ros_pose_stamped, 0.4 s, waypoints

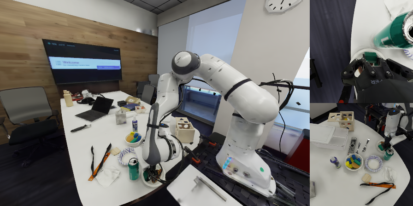R 325 301 24, 8 24 -97, 97 -23 3, 42. Camera -32 574 650, 70 -63 -34, -66 -75 2
pose: {position: {x: 0.3252, y: 0.3009, z: 0.0244}, orientation: {x: -0.777, y: -0.617, z: -0.107, w: 0.069}}
gripper: {position: 0.0416}

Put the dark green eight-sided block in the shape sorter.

pose: {position: {x: 0.3261, y: 0.3016, z: 0.0263}, orientation: {x: -0.776, y: -0.617, z: -0.107, w: 0.074}}
gripper: {position: 0.0020}
